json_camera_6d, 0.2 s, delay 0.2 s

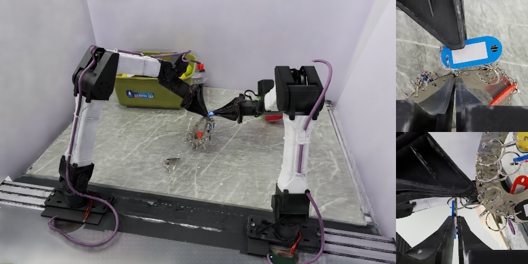R 68 -72 982, -96 0 28, 11 91 40, 4. L 27 -71 993, 85 52 0, -36 59 -72, 2. Camera 705, 0 -78 -62
{"right": {"position": [0.068, -0.072, 0.982], "rotation": [0.253, -0.415, 0.874, 0.114, 0.910, 0.399], "gripper": 0.004}, "left": {"position": [0.027, -0.071, 0.993], "rotation": [0.381, -0.616, -0.690, -0.361, 0.588, -0.724], "gripper": 0.002}}

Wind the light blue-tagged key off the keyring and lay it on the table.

{"right": {"position": [0.075, -0.069, 0.986], "rotation": [0.283, -0.412, 0.866, 0.126, 0.911, 0.392], "gripper": 0.000}, "left": {"position": [0.027, -0.066, 0.990], "rotation": [0.390, -0.622, -0.679, -0.376, 0.565, -0.734], "gripper": 0.000}}
